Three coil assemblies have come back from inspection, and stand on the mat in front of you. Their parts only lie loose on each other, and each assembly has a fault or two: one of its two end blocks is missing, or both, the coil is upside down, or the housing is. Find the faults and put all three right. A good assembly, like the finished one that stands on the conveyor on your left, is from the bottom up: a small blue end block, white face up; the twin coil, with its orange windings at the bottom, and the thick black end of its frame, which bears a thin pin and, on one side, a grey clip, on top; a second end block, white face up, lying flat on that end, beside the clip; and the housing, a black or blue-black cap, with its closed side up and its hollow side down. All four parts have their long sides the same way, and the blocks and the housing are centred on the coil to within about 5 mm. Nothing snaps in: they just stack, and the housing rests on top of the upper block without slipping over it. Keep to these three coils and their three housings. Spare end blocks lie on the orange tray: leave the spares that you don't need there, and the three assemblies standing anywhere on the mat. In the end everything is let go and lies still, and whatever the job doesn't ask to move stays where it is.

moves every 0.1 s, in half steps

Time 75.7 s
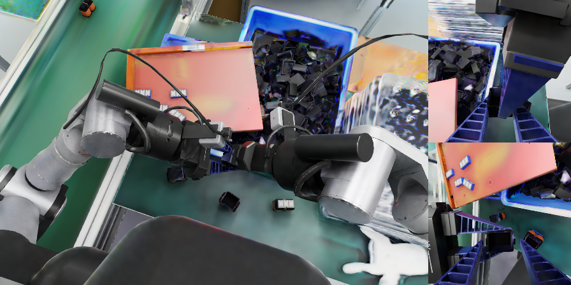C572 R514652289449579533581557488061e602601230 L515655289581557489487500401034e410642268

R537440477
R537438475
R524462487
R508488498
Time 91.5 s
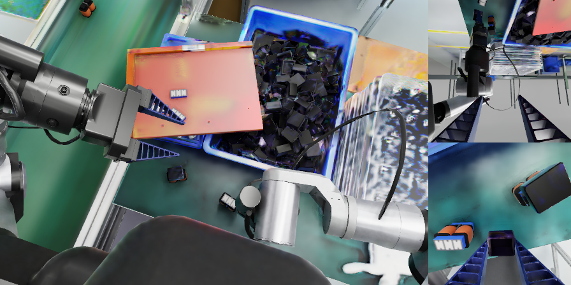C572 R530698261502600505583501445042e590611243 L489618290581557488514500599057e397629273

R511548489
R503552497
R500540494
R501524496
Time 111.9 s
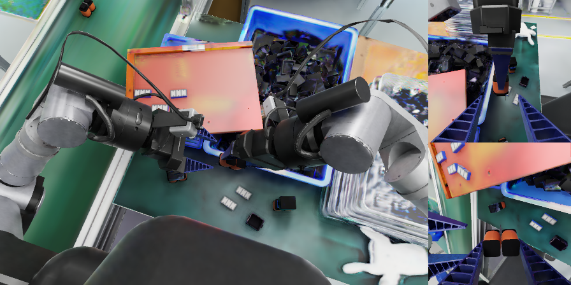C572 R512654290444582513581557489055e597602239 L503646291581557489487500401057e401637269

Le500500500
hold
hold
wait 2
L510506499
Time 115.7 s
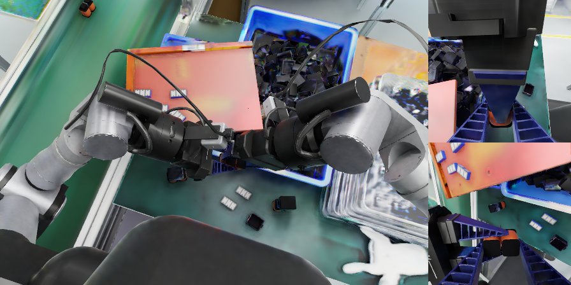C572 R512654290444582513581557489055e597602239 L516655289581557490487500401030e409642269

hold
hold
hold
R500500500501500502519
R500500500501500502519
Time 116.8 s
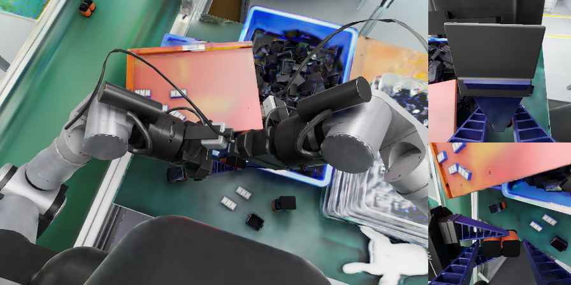C572 R513654289444582512581558489072e597601238 L516655289581557490487500401030e410642269

R531454492
R543436497
R544436492
R526460497
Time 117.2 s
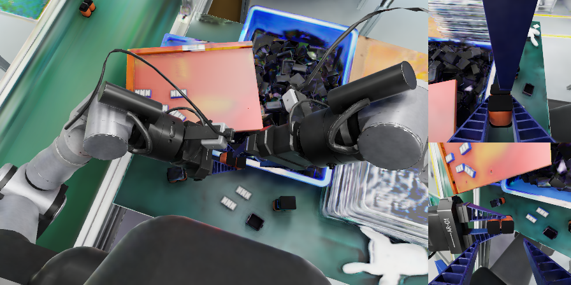C572 R520643288444582512581558489072e601596235 L516655289581557490487500401030e410642269

R509486504
hold
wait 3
L500500500462474504490
L500500500426448510490
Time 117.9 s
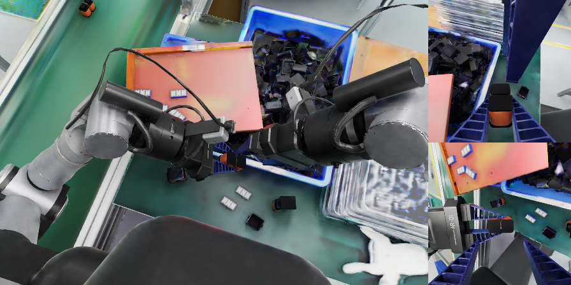C572 R521642288444582513581557489072e601595234 L516655289581558489501481402030e411643269

L501500504416440510490
L501498504416442510490
L499500502414440511490
L499500502416440510490
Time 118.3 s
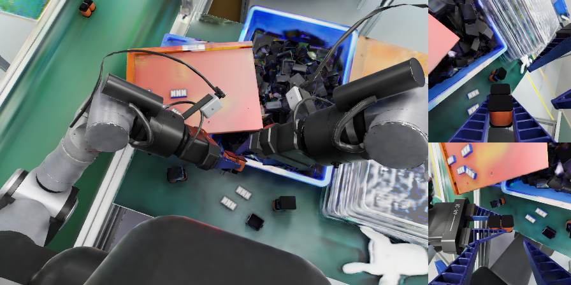C572 R521642288444582513581557489072e601595234 L516655289581557489541430441030e415646267

L498500501416440510490
L498500501414440513490
L500500500416440512490
L501500502416440510490
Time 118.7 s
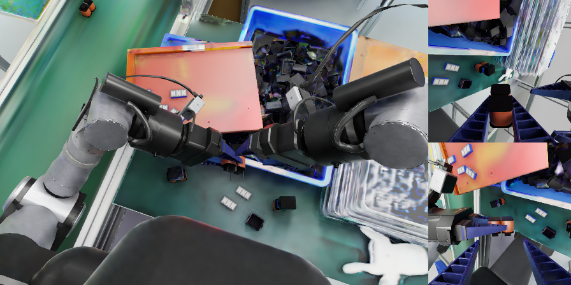C572 R521642288444582513581557489072e601595234 L516655289581558489559421515030e418649264

L499500502416440510490
L499500502416440510490
L499500502418440510490
L498500501416440510490
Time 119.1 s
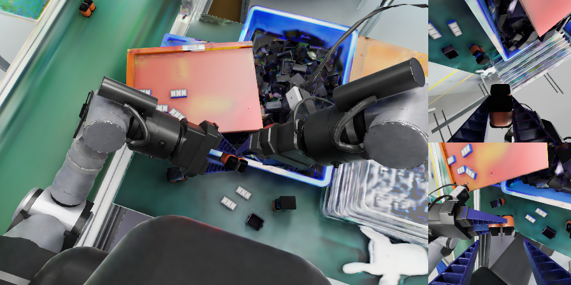C572 R521642288444582513581557489072e601595234 L516655289581557489545451574030e421652260

L498498501416440512490e500506485
L498498501416440512490e495502491
L510484497454466506490
L523468494490492501490
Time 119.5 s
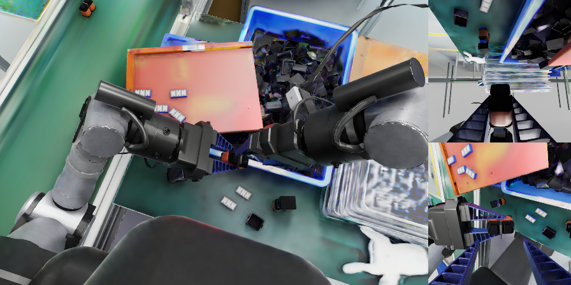C572 R521642288444582513581557489072e601595234 L517653289581558489513501599030e422652259

L533452491
L537446492e514476552
L531454494e506476546
L521468494
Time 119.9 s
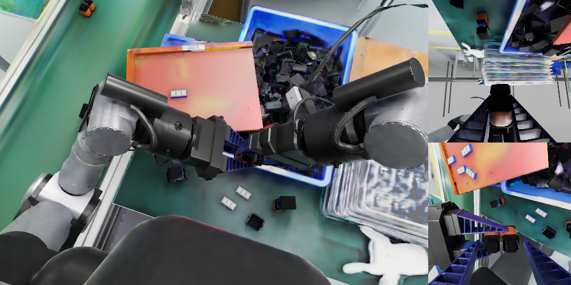C572 R521642288444582513581557489072e601595234 L523644288581557489513500599030e425649267

L511484495
L503496497
hold
hold
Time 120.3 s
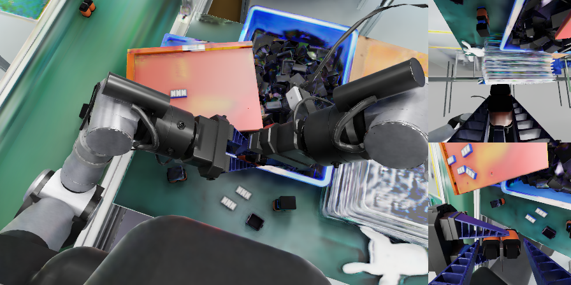C572 R521642288444582513581557489072e601595234 L524643288581557489513500599030e426648268

R500500500500500500470
R500500500500500500470
R500500500500500500481
R500500500500502500488
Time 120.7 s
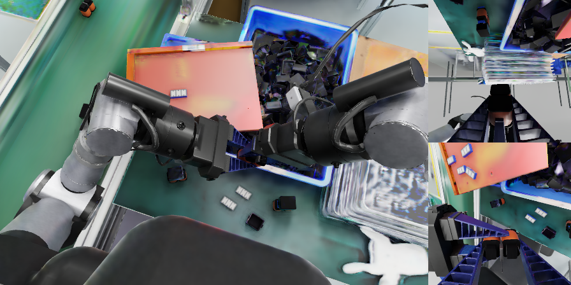C572 R521642288444582513581557489055e601595234 L524643288581557489513500599030e426648268

R500500500500502500488
R500500500500500500488
hold
hold
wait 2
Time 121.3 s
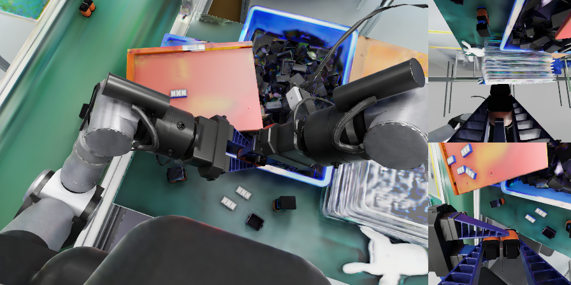C572 R521642288444582513581557489055e601595234 L524643288581557489513500599030e426649268

L500500500500500500525
L500500500500500500525
L500500500500500500517
hold
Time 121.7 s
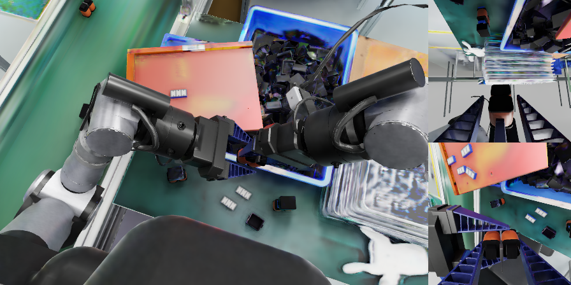C572 R521642288444582513581557489055e601595234 L524643287581557489513500599053e426648268

hold
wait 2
L480484503
L460470507
L438456515
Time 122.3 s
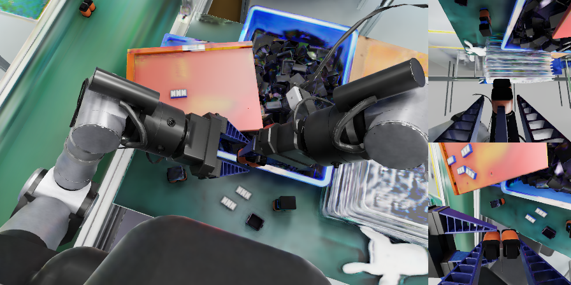C572 R521642288444582513581557489055e601595234 L519639288581557488514501599053e423647270

L427448514e436464524
L422442517e426454524
L422442517
L422444517
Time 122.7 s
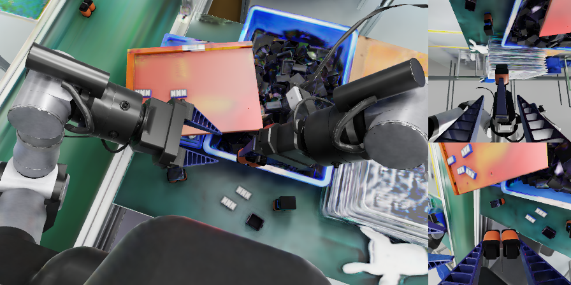C572 R521642288444582513581557489055e601595234 L505629289581557488514501599053e412640273

L424444517e432450508
L432450516e428446503
L440458514
L467476509
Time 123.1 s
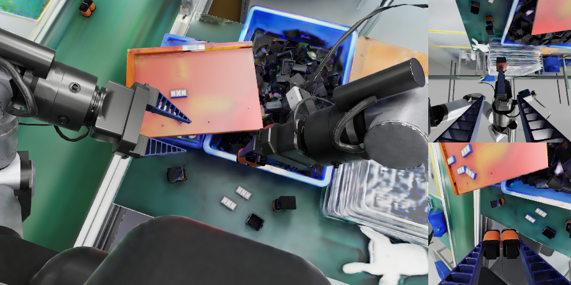C572 R521642288444582513581557489055e601595234 L491619292581557489514500599053e400631274

L489492507e487490497
Le491494498
hold
hold
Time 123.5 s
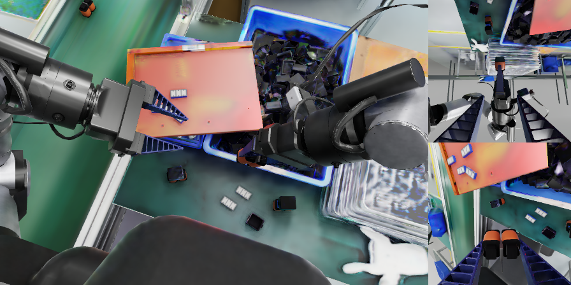C572 R521642288444582513581557489055e601595234 L490618292581557489513500599053e398629274

hold
R498506499498502499490e499502502
R496524493492504494490e494508508
R494550487487508489490e486516518
R490570480481510482490e480524524
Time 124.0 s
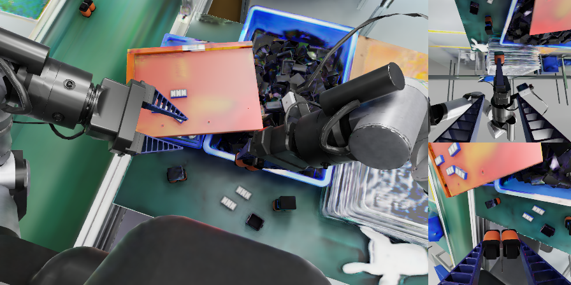C572 R520649287449586510584552482055e599598237 L490618292581557489513500599053e398629274

R488586472477512477490e473530532
R487594468478516473490e468534534
R488598464480518470490e462536535
R487596460481516470490e458538536
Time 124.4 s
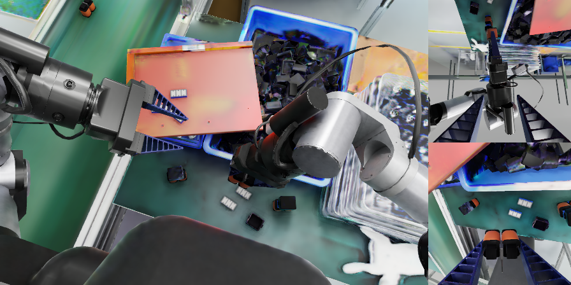C572 R518668281468595501588530464055e592604244 L490618292581557489513500599053e398629274

R488592462487518466490e452538536
R487584466493518467490e449536535
R485572469498516469490e450534530
R489562474501516473490e453530525
